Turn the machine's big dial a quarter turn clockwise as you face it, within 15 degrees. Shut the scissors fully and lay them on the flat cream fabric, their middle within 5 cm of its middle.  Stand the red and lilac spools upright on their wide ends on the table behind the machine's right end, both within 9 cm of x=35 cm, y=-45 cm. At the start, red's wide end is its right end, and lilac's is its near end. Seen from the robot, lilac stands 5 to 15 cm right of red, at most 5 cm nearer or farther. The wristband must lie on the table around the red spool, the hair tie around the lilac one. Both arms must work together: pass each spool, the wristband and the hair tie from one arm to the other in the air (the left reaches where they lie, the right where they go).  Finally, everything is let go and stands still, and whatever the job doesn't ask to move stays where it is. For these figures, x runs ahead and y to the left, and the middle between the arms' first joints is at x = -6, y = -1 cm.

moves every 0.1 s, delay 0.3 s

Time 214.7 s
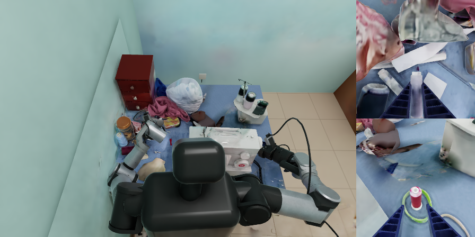C556 R612773393449548572582501558035e631700290 L457784415484585551593495537017e432740331

R508434506503497509500 L553458498511514482490
R504433505503496509500 L551454504512518484490
R501433504503495509500 L549455505511520486490
R492435502503494509500 L545452507512520487490
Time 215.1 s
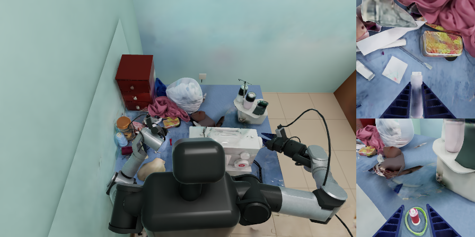C556 R615751395440538570578509561035e632691292 L475772411512577563591466524017e430745324

R485436500503493510500 L545449508513521488490
R469444493502489510500 L542449505514521490490
R458452488502486510500e499486503 L541449503515522491490
R447463483502484509500e499489502 L541449498516522491490
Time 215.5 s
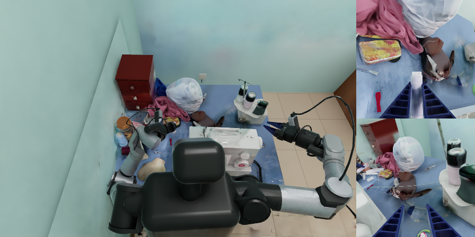C556 R613723396430527566571518568035e632683294 L497752413547559566583446489017e430744325

R442473480501483507500 L541450496517521492490
R437480478500483506500 L542451491518521492490
R436483479500484505500 L544452488518521492490
R439487483500486504500 L544455482518521493490
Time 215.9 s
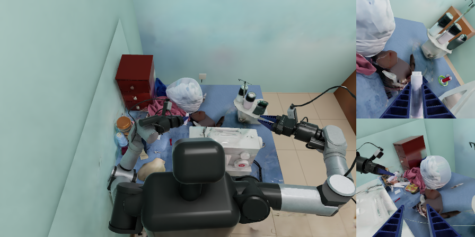C556 R595705391416514552554524581035e632679295 L515731413574537557566443451017e431740332

R442490487500488503500 L544457477518521493490
R456495493499492501500 L543461471518522492490
R469499497499495500500 L543464467517523492490
R486500500 L540470465515522493490
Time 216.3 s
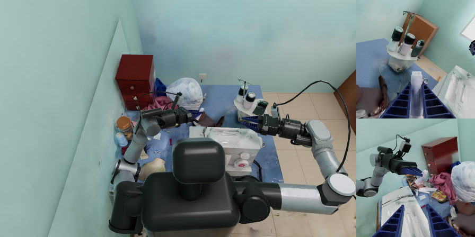C556 R570698384406508533534527590035e632677297 L533711406592515537540456420017e437736338

R496501499 L537474463514520494490e520484516
L526484472510515496490e511486512
L518491481507510498490
L508496492502505499490
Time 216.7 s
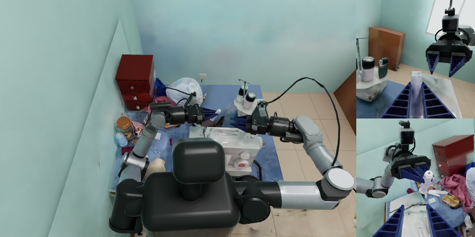C556 R560698382404508527528528592035e631675300 L550696392600498507506476403017e446732344

L503499496
hold
hold
hold
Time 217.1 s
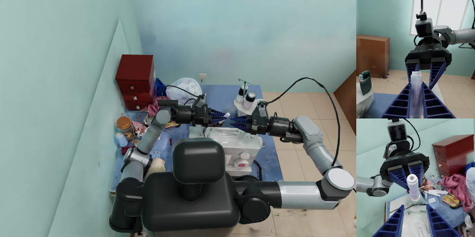C556 R560698382404508527528528592035e631675300 L557692385600495494493485401017e450729347

R491501502501500499500
R483502504503500498500
R476502504503499498500
R475502505502499498500
R479502504
R483502503
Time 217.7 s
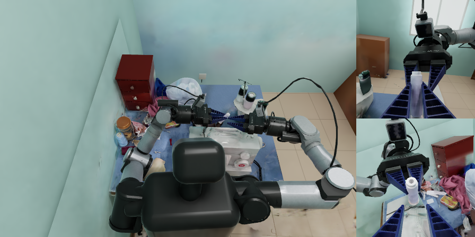C556 R556698384404509528529525592035e631674301 L557692385600495494493484401017e450729347

R490501502500500500488
R495501500500499500488
R498500500500500500469
R499500500500500500475
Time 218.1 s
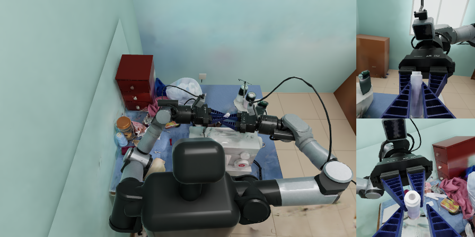C556 R548699386404510527529523593033e630671304 L557692385600495494493484401017e450729347

R500500500500500500484
R500499500500500500484
R500499501500500500484
hold
